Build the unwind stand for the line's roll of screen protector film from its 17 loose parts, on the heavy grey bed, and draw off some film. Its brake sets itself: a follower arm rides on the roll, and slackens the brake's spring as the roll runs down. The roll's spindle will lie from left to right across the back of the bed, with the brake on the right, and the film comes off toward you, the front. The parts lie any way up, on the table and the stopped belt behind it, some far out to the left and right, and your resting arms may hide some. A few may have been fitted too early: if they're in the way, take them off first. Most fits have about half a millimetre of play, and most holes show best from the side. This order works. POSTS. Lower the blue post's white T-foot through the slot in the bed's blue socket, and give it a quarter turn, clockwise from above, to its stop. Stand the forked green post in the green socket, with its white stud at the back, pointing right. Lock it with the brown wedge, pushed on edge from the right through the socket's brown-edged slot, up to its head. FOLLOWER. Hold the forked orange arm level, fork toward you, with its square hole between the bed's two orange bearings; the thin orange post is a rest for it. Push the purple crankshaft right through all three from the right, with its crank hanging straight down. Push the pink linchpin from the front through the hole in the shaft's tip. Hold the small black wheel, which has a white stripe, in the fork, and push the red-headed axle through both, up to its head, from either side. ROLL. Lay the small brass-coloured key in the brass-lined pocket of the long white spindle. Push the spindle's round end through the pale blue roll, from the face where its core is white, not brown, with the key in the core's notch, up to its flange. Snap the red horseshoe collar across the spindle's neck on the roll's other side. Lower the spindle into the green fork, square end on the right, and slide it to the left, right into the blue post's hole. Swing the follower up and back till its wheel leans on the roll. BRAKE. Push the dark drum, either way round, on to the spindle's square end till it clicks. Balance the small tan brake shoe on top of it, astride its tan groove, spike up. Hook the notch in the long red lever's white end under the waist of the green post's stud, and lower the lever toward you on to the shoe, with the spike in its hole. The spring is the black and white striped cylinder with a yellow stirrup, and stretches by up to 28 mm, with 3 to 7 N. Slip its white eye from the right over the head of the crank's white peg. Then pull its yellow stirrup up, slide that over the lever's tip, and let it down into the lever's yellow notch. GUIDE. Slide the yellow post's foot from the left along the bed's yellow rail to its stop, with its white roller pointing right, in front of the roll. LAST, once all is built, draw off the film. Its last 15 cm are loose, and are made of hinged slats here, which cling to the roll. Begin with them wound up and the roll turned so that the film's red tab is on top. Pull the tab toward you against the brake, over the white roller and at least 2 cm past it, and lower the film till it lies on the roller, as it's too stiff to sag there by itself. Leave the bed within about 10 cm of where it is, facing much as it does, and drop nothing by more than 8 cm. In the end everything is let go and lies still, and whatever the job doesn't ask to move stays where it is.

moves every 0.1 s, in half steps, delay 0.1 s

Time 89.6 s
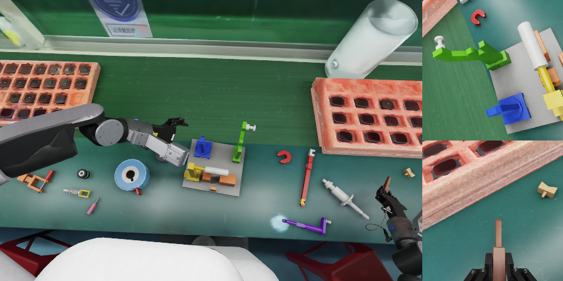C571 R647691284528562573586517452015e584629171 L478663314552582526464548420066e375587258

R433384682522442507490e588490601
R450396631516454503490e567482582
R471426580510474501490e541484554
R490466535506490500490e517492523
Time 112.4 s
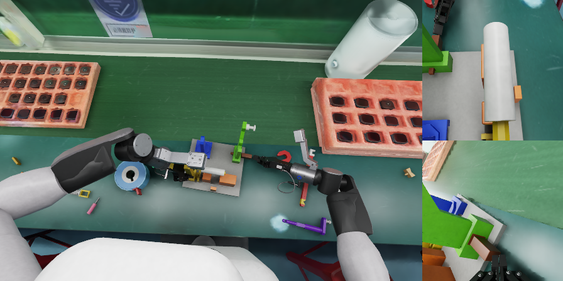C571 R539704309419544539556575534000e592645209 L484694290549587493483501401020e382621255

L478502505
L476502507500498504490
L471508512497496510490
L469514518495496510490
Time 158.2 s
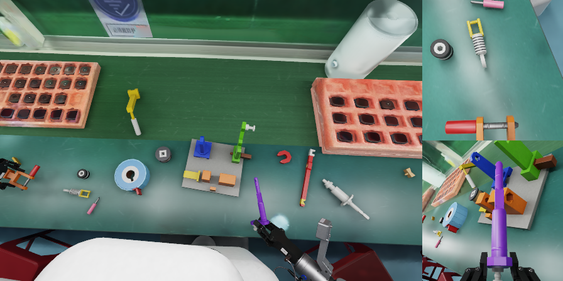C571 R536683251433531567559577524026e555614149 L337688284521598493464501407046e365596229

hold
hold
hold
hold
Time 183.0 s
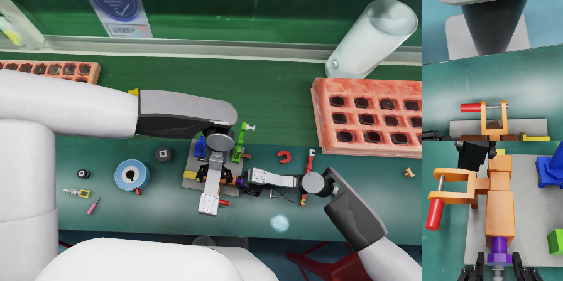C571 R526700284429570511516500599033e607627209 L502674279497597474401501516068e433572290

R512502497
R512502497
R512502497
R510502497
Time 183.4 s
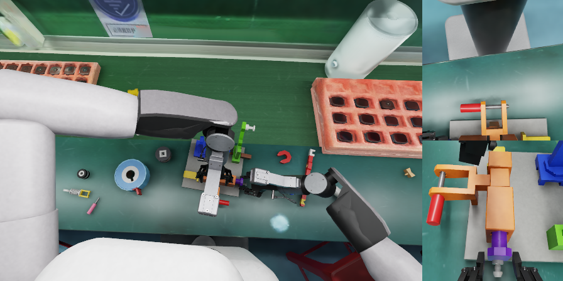C571 R528700284429570511516500599033e608626208 L502674279497597474401501516068e433572290

R510502497
R512500497
R512500497
R512500497
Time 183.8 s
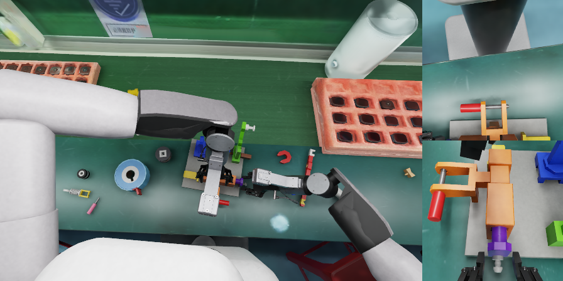C571 R529700283429570511516500599033e608625208 L502674279497597474401501516068e433572290

R508500498
R506498498
R504494498
R502492500
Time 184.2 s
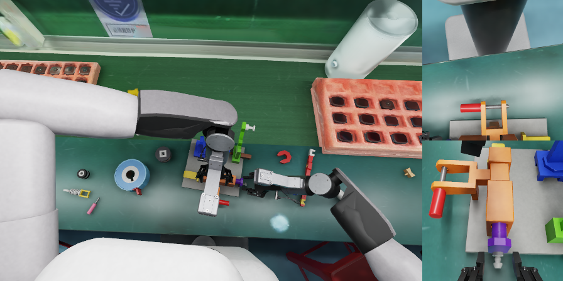C571 R530699283429570511516500599033e609624208 L502674279497597474401501516068e433572290

R502492500
R502494498
R504494498
R502494498
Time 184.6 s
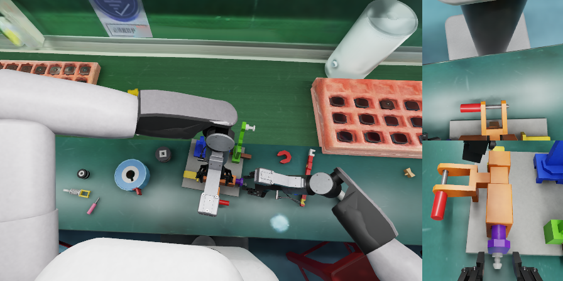C571 R530698283429570511516500599033e609623208 L502674279497597474401501516068e433572290

R502492500
R502492500
R504494500
R502498498500500500466
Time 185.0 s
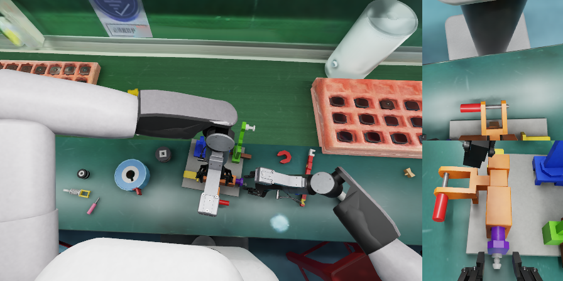C571 R530696283429570511516500599033e610622208 L502674279497597474401501516068e433572290

R502500498500500500466
R502500498500500500479
hold
hold
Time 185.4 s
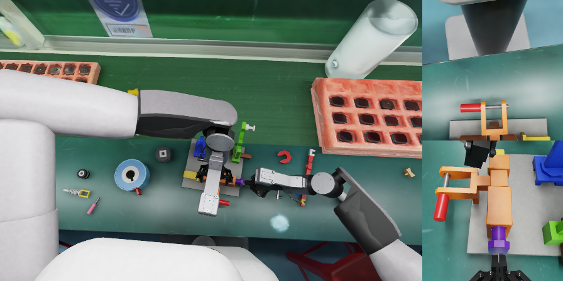C571 R530696283429570511516500599000e610622208 L502674279497597474401501516068e433572290

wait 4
R496500500
R494500502
R492500502
R490500503
R490500501
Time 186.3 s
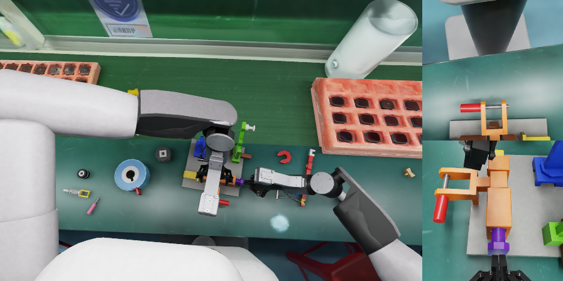C571 R529696283429570512516500599000e610622208 L502674279497597474401501516068e433572290

R490500501
R490500503
R490500503
R492500502
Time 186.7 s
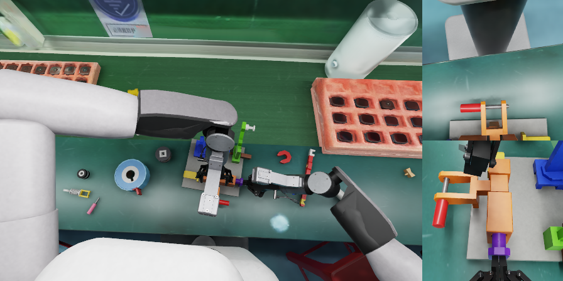C571 R528696283429570511516500599000e609623208 L502674279497597474401501516068e433572290

R492500502
R492500502
R490500503
R490500501
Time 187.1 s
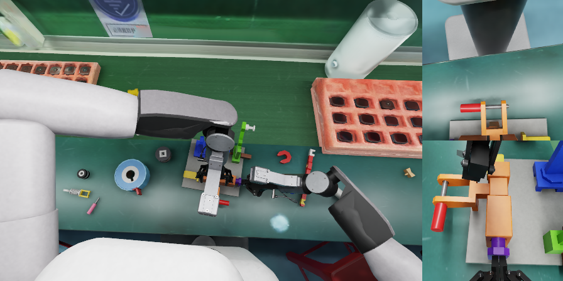C571 R526696284429570512516500599000e609624208 L502674279497597474401501516068e433572290

R490500501
R490500503
R492500502
R492500502
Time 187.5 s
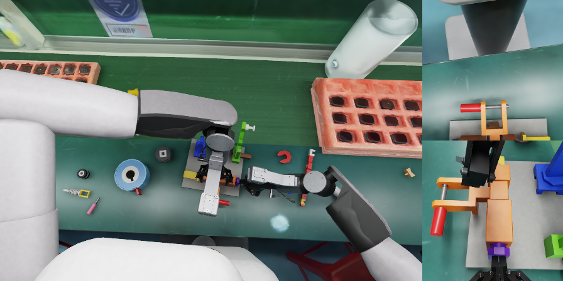C571 R525696284429570511516500599000e608625209 L502674279497597474401501516068e433572290

R494500500
R492500500
R492500502
R494500502
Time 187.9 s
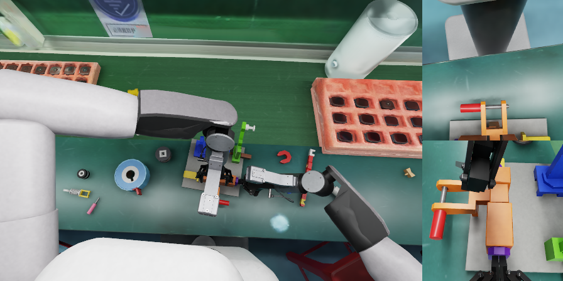C571 R524696284429570511516500599000e608626209 L502674279497597474401501516068e433572290

R496498500
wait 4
R514460503492504498500
R532420504486506499500
R537400514480510495500
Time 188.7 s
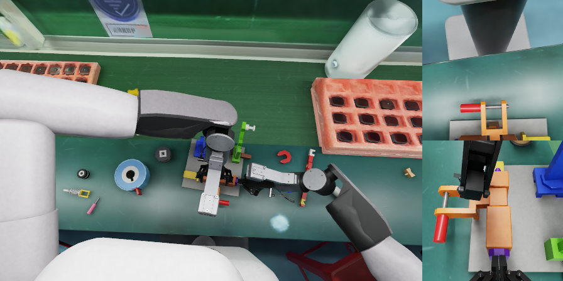C571 R525691284429570510518505598000e609624210 L502674279497597474401501516068e433572290

R533404518472514494500
R524398527472514494500
R524396531474516494500
R522394533474516494500
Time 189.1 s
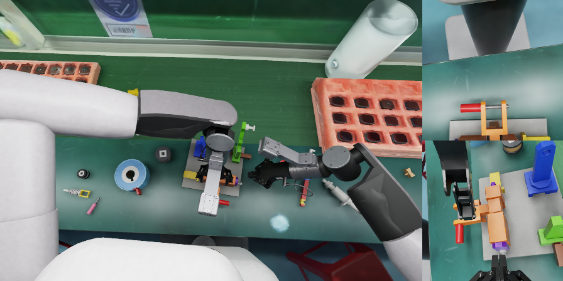C571 R530671286432573500528526593000e613617216 L502674279497597474401501516068e433572290

R522394531474516494500e512460557
R522394535474516496500e510456562
R528396534474516494500
R516434527486510497500
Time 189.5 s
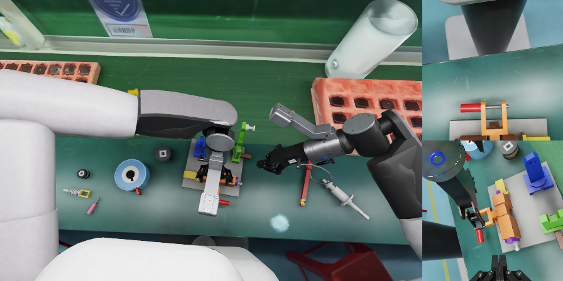C571 R533651289434574490538545581000e614612226 L502674279497597474401501516068e433572290

R507472520
R502498504
hold
hold
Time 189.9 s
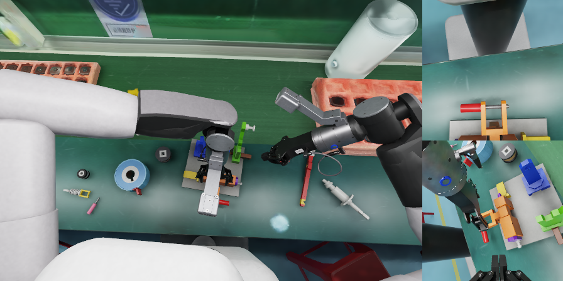C571 R535645292434574490541547578000e614610230 L502674279497597474401501516068e433572290

R504502502
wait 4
L500474508
L501450516
L507434524502500498471
L506434526502500498471e509436479
L505458518502500498481e513448483
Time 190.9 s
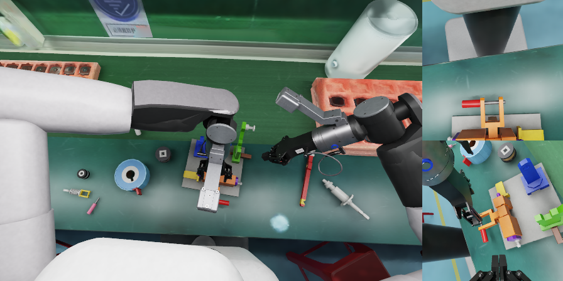C571 R535646292434574490541547578000e614610230 L502665281497596473401501517051e432568289

L499486516
hold
hold
hold
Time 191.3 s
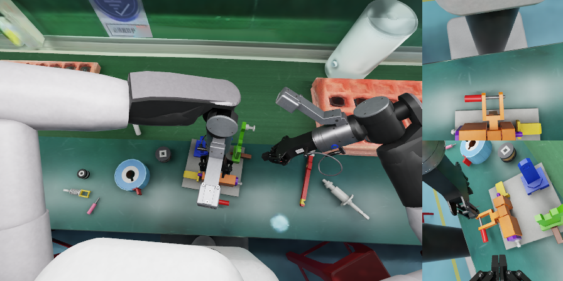C571 R535646292434574490541547578000e614610230 L503661283497597474401502517040e433562287

L500458502
L500418502
L504436506e501450476
L504478504e507470486
L496500502
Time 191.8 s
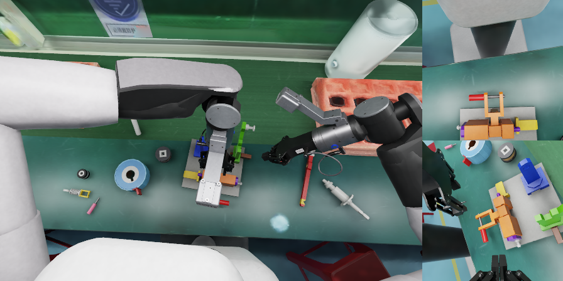C571 R535646292434574490541547578000e614610230 L503651283498597474401502517040e432556284

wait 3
L504500498498498498500e496506502
L515500487489496491500e483522509
L531498476479490477500e463548518
L540496471468484466500e443572523
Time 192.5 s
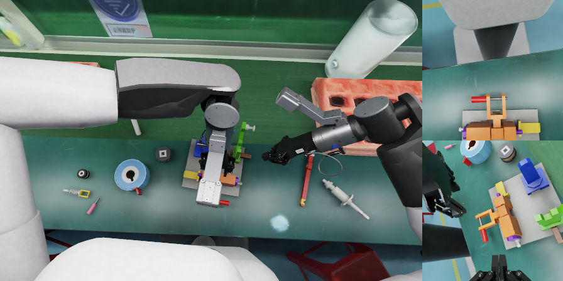C571 R535646292434574490541547578000e614610230 L505651281502595470401507514040e430559285

L542492473460478460500e429594520
L539488482455472457500e421612513
L530486496455466455500e412622499
L517488511455460457500e409626482
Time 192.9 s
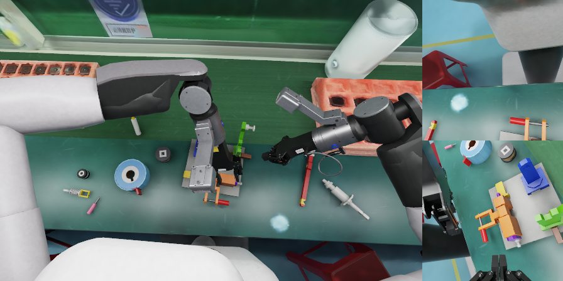C571 R535646292434574490541547578000e614610230 L513649277534579449407535493040e417576288

L500494526456456461500e410622465
L482502539458454467500e415612451
L467514546464456472500e422596441
L457522545469458478500e432576438
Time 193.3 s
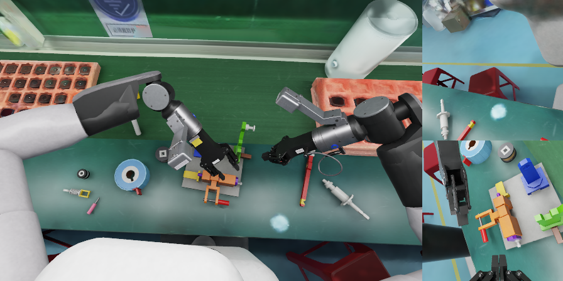C571 R535646292434574490541547578000e614610230 L513648282567551446426550455040e400598281

L454524539475464483500e444558441
L460522529481472491500e459540452
L473514518490484495500e476522469
L488506507496492498500e491510487
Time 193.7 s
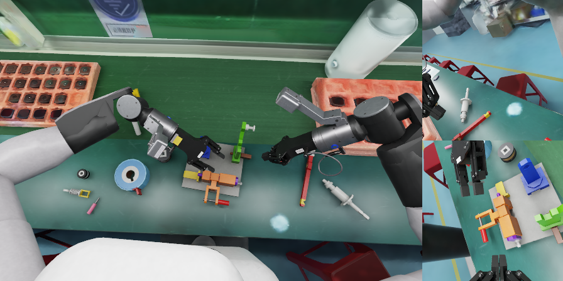C571 R535646292434574490541547578000e614610230 L505652289582536456443548433040e390609271

hold
hold
hold
hold
